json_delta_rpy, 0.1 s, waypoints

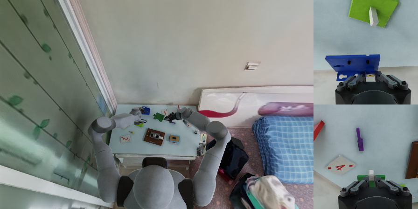R 649 -46 64, 27 60 -75, -91 41 0, 12. L 745 181 73, 69 1 -73, 1 100 2, 20. Camera -103 -24 1396, 56 3 -83, 3 -100 -2

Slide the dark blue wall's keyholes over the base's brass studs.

{"right": {"position": {"x": -7.6, "y": -70.3, "z": 40.0}, "rotation": {"roll": 0.4, "pitch": -0.1, "yaw": 1.1}, "grip": 0.00}, "left": {"position": {"x": -9.0, "y": -30.3, "z": 50.0}, "rotation": {"roll": 0.1, "pitch": 10.6, "yaw": 8.0}, "grip": 0.06}}
